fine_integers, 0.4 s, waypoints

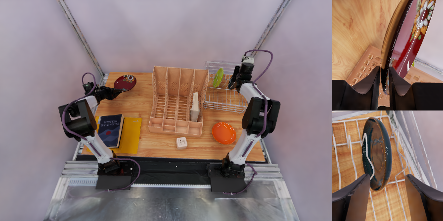R 556 -456 178, 83 -40 -39, -36 -92 17, 43. L 473 346 130, 78 -40 -48, 49 -10 87, 6. Camera -108 12 855, 51 2 -86, 2 -100 -1
55642,-45650,17758,23488,-3175,14830,4292,47265,34557,12952,17434,12246,5813,634

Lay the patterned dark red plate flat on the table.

55688,-46122,17714,23200,-2914,15051,4282,46098,35942,3534,19881,11108,5406,0
